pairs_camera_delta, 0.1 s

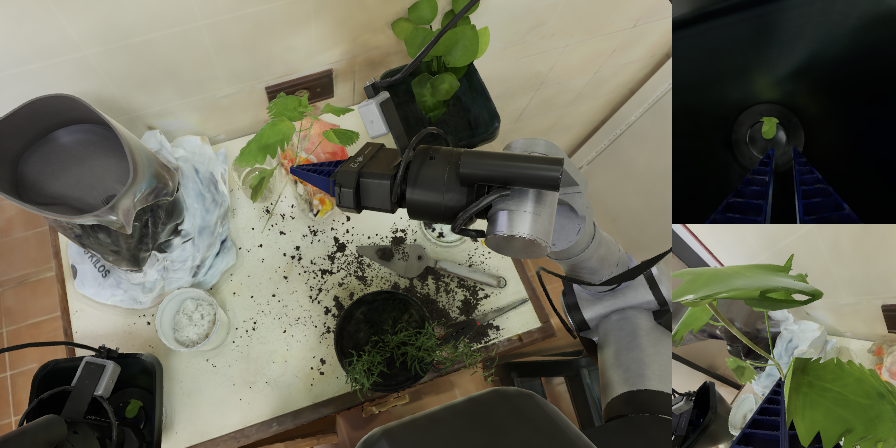R -51 -72 647, -91 -20 36, 41 -49 77, 2. L -301 287 715, 5 7 100, 98 17 -6, 20. Camera 840, 0 -32 -95

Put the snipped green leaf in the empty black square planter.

R: rotation rx=+0.0 ry=+0.1 rz=+0.0 grip=-2 | L: position x=-2 y=-22 z=-52 rotation rx=+0.9 ry=-0.3 rz=+0.1 grip=+1
